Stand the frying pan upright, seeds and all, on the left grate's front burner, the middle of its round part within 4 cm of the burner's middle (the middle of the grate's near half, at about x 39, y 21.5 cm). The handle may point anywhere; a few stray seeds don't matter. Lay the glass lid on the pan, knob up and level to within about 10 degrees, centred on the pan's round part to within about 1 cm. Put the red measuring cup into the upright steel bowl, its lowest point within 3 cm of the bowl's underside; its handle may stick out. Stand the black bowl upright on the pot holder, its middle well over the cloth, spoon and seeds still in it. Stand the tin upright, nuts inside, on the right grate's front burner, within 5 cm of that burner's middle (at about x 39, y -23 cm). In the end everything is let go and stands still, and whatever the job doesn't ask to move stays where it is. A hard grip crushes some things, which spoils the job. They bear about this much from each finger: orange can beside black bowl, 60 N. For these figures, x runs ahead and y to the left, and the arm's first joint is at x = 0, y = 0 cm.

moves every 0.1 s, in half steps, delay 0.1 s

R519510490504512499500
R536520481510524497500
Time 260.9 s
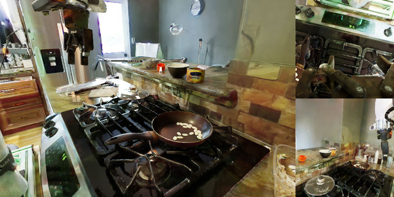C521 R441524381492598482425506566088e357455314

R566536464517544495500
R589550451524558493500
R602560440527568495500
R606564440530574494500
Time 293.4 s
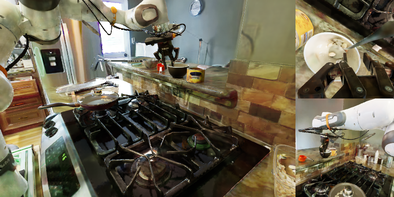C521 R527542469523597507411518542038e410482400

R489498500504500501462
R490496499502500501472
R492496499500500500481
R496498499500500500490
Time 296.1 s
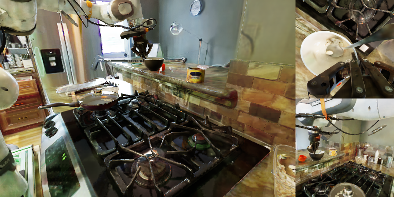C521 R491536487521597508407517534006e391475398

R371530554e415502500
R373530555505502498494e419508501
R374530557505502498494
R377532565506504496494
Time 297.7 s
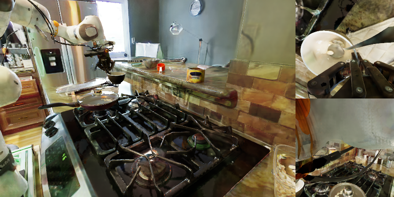C521 R433560509517598508405514528006e365480399

R497478514
R500478513
R500478511
R500478511
R500478511e522478491
R499480510e545462482
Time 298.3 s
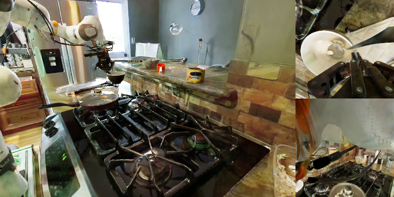C521 R433559510517598508405514527006e366480399

R497486508e568448475
R496490505502504505494e585444470
R499490502504504506494e584450472
R499492502
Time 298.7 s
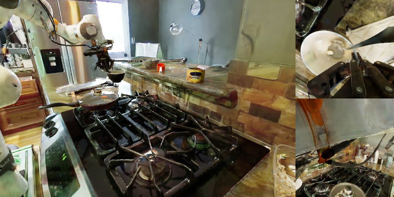C521 R433558511518598509405516527006e373474396

R496498501
R492510499
R490518499
R494520498
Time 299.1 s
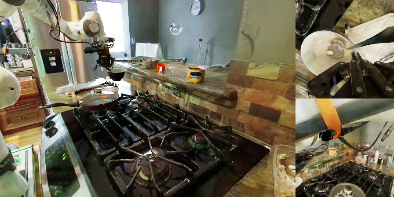C521 R433555511516598511405512528006e379470394

R501512498
R507504498
R509498499
R506498500
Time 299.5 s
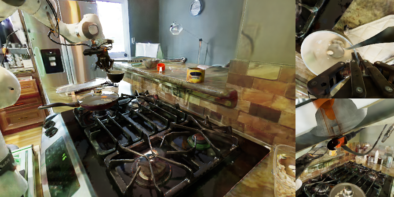C521 R432558511517598510405513528006e379470394

R506498500
R506498500
R504498501
hold
hold
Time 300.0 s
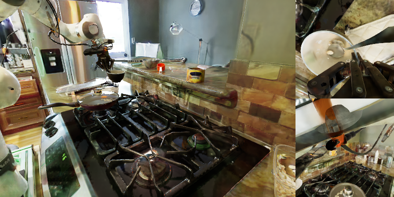C521 R433557511517598510405514528006e379470394

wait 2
R490508499498480499494
R478516496500462500494
R470524494501446498494
R462530487502438501494
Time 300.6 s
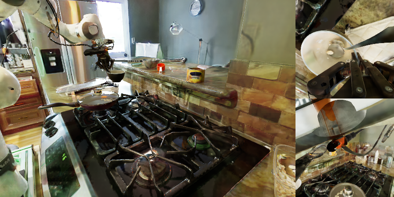C521 R432558512517598511403515520006e379470394

R459528479501434503494
R458522475501430504494
R461518473502430505494
R464516475502430505494
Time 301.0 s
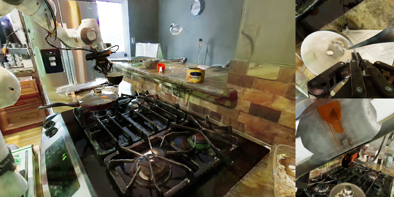C521 R428564511515598516402517490006e379469392

R467518478504430506494
R467518480504430506494
R468518482504430508494
R467518484506432508494
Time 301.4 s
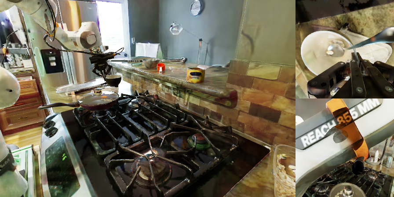C521 R426568509510598519411517458006e382466390

R470518487506432508494e511488487
R472516490506432508494e505492491
R474516495506430506494
R477516498507432505494
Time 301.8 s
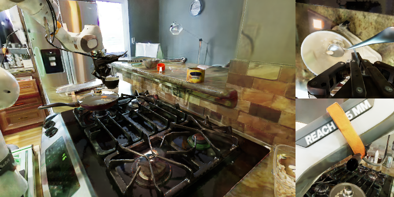C521 R423572507502598521429516431006e384466389

R471524509505446504494
R461530520504462506494e488520521
R448536533504476506494e474530531
R440538545504486506494
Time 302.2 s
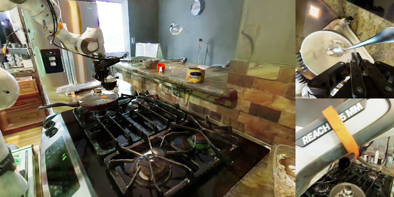C521 R421575507496598521447516417006e384467391

R448536545503490503494
R460534541504494501494
R478528533504496501494
R489522524e478526522
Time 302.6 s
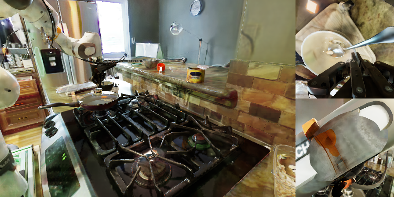C521 R414581511495598521450515415006e380471394

R493512519504496501494e481520517
R493510514
R492508512
R492508510
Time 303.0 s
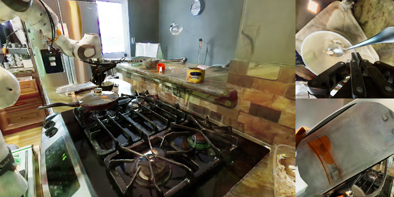C521 R414582513495597522450517415006e379472396

R490508509
R491506507
R492506506501498504524
R492506504501498504524
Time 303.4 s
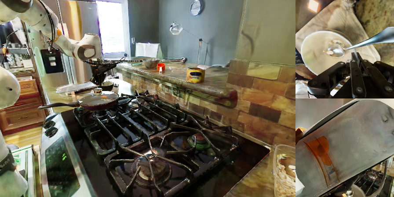C521 R414582514495597523451517414006e378473396

R494506500499498502523
R497504497499500502515
R499500497497500501507
R499498497
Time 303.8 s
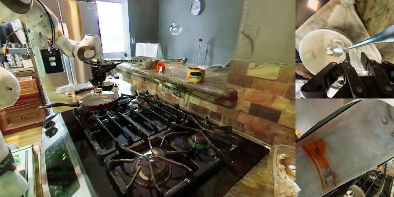C521 R413583514494597523452517414029e378474397

R501496498
R503498499
R503498497
hold
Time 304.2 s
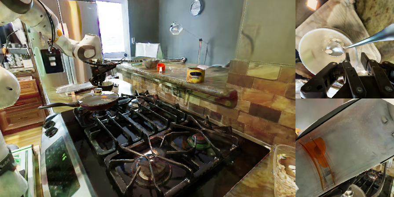C521 R413583514493597522452516414030e378474397

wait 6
R501478496
R503456492
R519416488509514505500
R532386482518528510500
R560378474526544518540
R582386465534554523540
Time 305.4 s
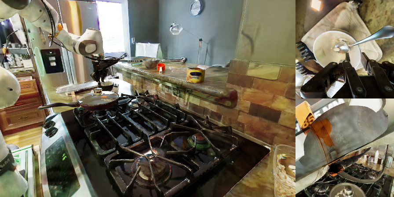C521 R418573515493596527446519418031e380470394

R610410464539560527540
R630430463539564527533
R642444463539564527524
R647446467540564525515
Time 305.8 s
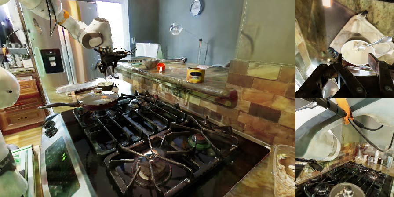C521 R436557512493588546422524442062e386462385

R648446471540562525507
R645446473539562522500
R647446475539560522500
R647446475540560520500
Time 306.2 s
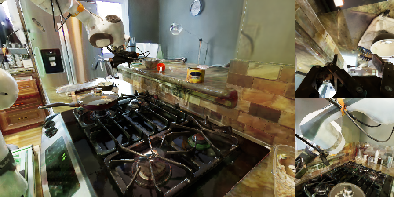C521 R460548509500577564405520476074e392460382

R650446478540560520500
R655444482538562520500
R658444486536562519500
R659448488536562519500
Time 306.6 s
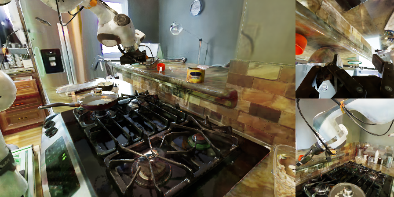C521 R483539505512563577401508509074e397460381

R647460492530558517500
R633474496526554516500
R606486499519544513500
R587494501515538512500
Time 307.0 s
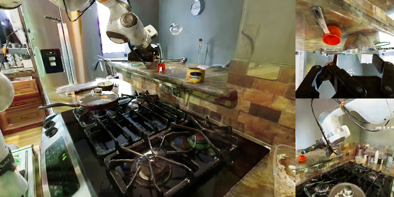C521 R503529503527551582406495534074e402462383

R567500502510530508500
R557502501508526507500
R540508499505520504500
R530510500501516503500
